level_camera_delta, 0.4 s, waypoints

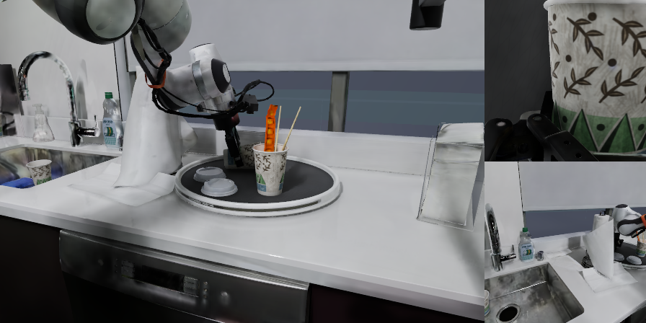R -7 264 945, 29 95 12, 1 12 -99, 68. Camera 310, 0 27 96, 100 0 0

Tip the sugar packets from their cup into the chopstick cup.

R500501501500500500492
